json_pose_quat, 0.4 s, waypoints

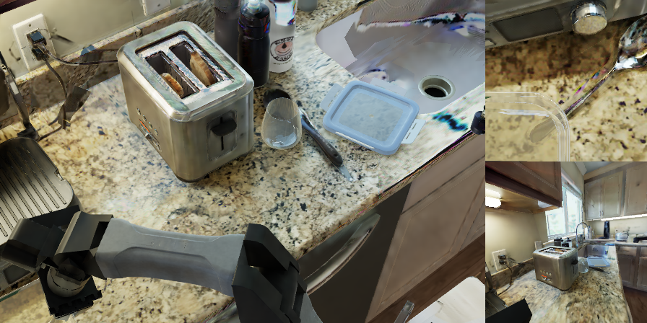R 353 302 77, 42 13 -90, -13 -97 -20, 5. Camera -186 355 1025, 51 -38 -77, -60 -80 0
{"arm": {"position": [0.353, 0.302, 0.077], "rotation": [0.086, -0.970, 0.087, -0.210], "gripper": 0.005}}

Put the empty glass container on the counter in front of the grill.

{"arm": {"position": [0.355, 0.363, 0.089], "rotation": [0.117, -0.963, 0.102, -0.219], "gripper": 0.000}}
